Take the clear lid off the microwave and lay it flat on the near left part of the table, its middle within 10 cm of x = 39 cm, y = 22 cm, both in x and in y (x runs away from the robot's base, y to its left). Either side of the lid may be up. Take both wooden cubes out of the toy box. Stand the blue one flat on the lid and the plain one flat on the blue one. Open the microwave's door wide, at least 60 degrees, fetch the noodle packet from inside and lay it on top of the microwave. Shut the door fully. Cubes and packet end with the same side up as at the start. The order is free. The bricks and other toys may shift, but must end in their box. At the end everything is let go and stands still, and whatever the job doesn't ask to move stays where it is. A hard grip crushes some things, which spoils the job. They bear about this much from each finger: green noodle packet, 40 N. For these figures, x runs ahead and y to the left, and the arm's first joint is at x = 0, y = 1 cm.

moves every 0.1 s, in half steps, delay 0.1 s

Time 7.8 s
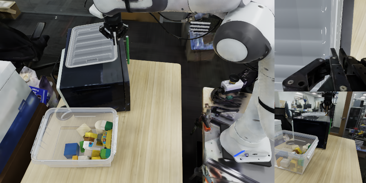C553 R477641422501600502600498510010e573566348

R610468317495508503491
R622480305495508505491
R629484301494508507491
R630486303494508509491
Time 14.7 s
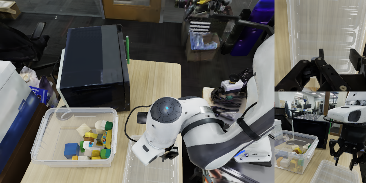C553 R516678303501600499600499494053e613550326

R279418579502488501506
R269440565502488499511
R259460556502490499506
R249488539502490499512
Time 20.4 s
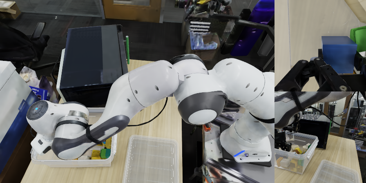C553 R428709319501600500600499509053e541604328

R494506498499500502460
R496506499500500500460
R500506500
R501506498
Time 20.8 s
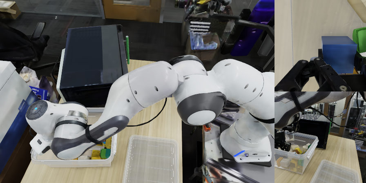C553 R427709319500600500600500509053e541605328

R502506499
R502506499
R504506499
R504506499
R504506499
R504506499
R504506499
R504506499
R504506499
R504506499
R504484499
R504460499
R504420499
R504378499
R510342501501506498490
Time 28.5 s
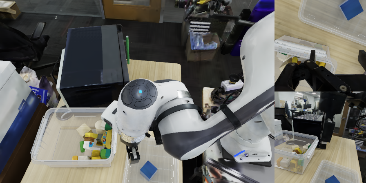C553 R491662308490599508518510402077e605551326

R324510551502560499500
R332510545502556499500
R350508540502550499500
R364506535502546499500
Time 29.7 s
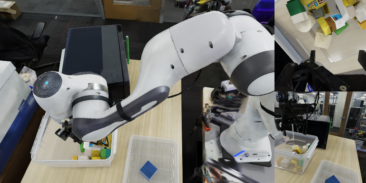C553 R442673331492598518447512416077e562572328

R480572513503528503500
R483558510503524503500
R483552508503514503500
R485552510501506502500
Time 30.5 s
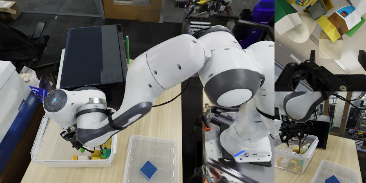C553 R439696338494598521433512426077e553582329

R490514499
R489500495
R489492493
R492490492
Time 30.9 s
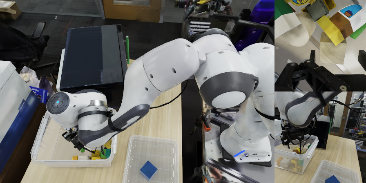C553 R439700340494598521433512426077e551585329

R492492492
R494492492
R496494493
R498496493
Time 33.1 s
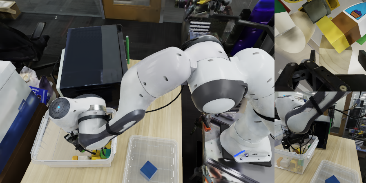C553 R439708341496597522434514426077e548590329

R490500499
R490500499497500503460
R492502500497500503460
R494502500499500504460
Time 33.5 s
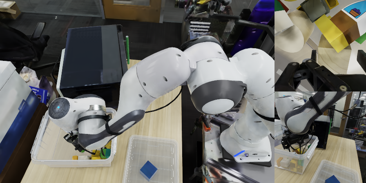C553 R438708341496597522434514426069e547590329

R496504501499500504460
R498504499499500502460
R502504501500500500460
R502504499500500500460
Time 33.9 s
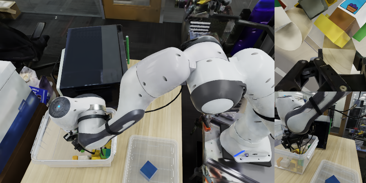C553 R437708341494597522434512426053e547590329

R502504499500500500460
R502504499
R502504499
R502504499
R502504499
R502504499
R502504499
R502504499
R502504499
R502504499
R502504499
R502504499
R502504499
R502482499
R501462498
R497412495
R496364493
R500318494
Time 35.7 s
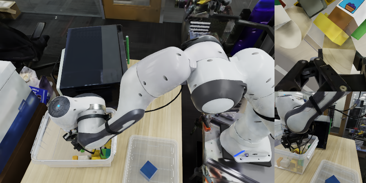C553 R436705341493597522434512426053e548589329

R506292493
R527296485
R546310477
R586344457
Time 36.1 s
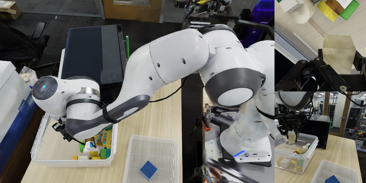C553 R434679341492597522433511426053e555580328

R620372440498500493490
R663410420498500493490
R695434410
R715456405
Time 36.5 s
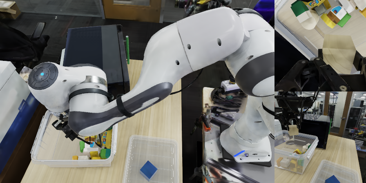C553 R448662330493598521435511425053e569567326

R722468407
R721474411
R717476418
R707480426505504505490
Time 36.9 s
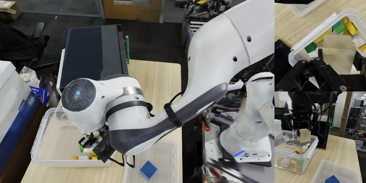C553 R473661315496598519435512425053e586557325

R695482433505502505490
R673494444505502505490
R656504452504504507490
R624526465502506507490
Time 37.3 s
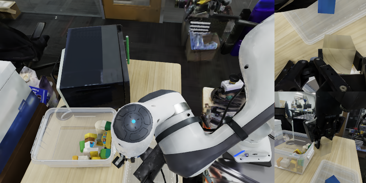C553 R499662301496598520436513424053e605551325

R600544476500506506490
R565570491501506504490
R539588500501506502490
R519592507
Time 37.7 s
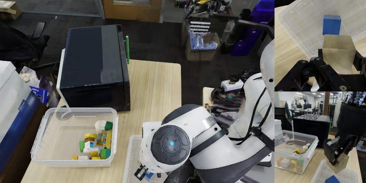C553 R512671296495598520436512424053e612550326

R506594508
R500582508
R496570507
R496550505
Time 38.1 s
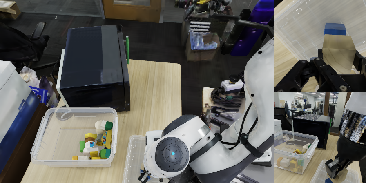C553 R515687296495598520435512425053e604551324

R495534505
R495514505
R496502505
R496492507
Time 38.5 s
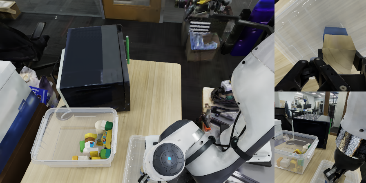C553 R515692296495598520435512425053e599552323

R496490507
R496490507
R496490507
R496490505
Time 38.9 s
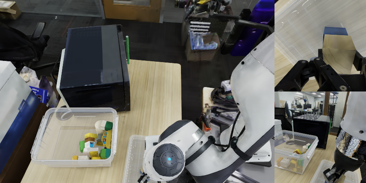C553 R514692296495598520435512425053e599552322

R497490503
R499490504
R499490504
R501492504
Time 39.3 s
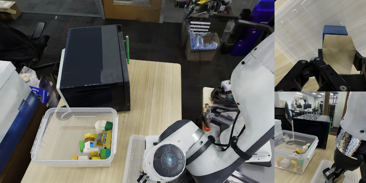C553 R514692297494598521434512426053e599552323

R503494503
R503498503
R504500501
hold
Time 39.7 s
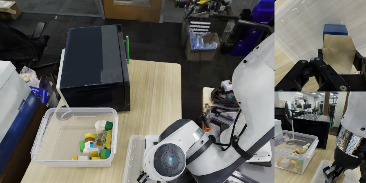C553 R514691297494597521434512426053e600552323

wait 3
R502508501
R504514499
R504520499
R504526499
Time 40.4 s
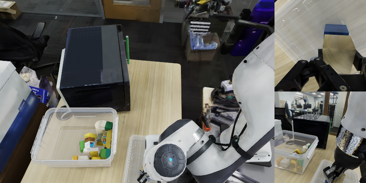C553 R514691297494597522434513426053e600552323

R502526499
R501522496
R500520494496500501527
R498516493496500501527
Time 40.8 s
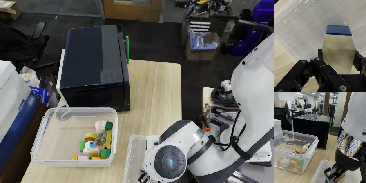C553 R515692298495597523434514426053e599552323

R498516493496500501527
R498516493496500501519
R499516496496500501511
R499512498
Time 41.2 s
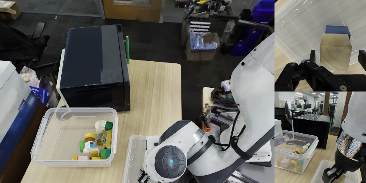C553 R515693297494597522434513426078e599553322

R500508500
hold
hold
hold
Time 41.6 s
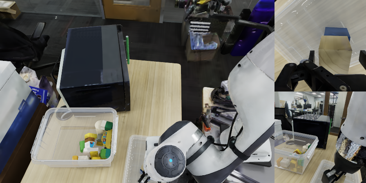C553 R515695297494598521434512426080e598553322

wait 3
R501476496
R502452492
R504414499
R508380508
R508374548501488498500
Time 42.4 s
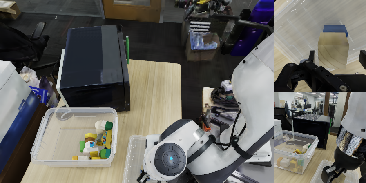C553 R514690297494598521433511427080e602552323

R508380583499478498500
R505406640497470497494
R506428682495468495494
R508442707495466495493
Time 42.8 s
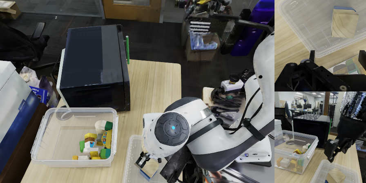C553 R511673314491598520441510420073e616550329

R507448711493464496500
R502450706493462496495
R497450700494460498500
R492450697494460500495
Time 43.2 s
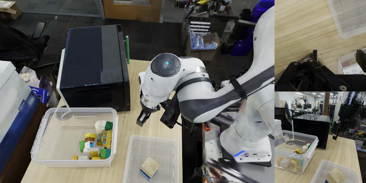C553 R510666349490598515454509412068e624550335

R485448699494460500500
R479448699494462498495
R474448702494462498500
R467456705495462496494
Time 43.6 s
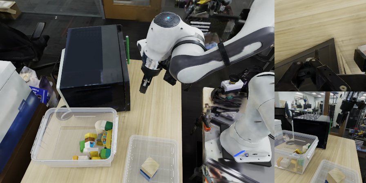C553 R510659377486598511468506405063e625551339

R462462707496460493500
R452470705496460491494
R443476702496460491500
R432484689498462491500
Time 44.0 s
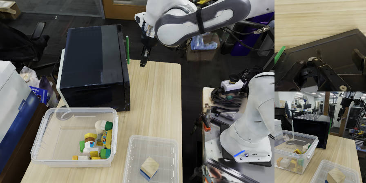C553 R508652408483598505484502401057e613551342

R424492680499464489500
R423502661501466490495
R420508648501468490495
R423512628498472491495
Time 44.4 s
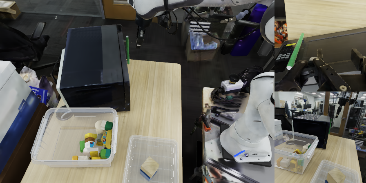C553 R501650434483599502498502400053e590556346

R426512610498474493500
R434510590495476495500
R438508574495478496500
R448504554496482499500
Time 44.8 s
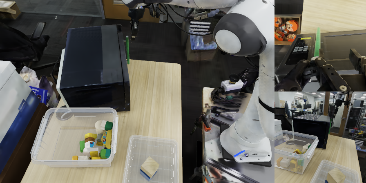C553 R494652451486599501507502400050e574567354

R454502539496484499500
R464498519496488501500
R469496506496490501500
R475494499495492503500
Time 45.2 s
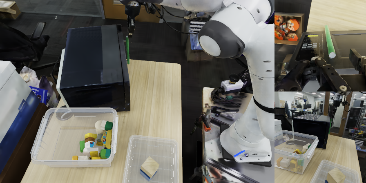C553 R491653457488599500511501401050e568573360

R479494494495492503500
R481494493495492503500
R483494493495492503500
R486496496496494501500
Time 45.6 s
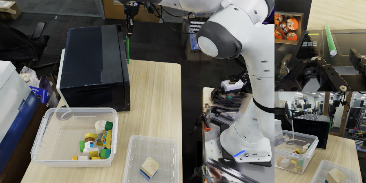C553 R489652457487599499512501401050e567574360

R490498499
R494500500
hold
hold
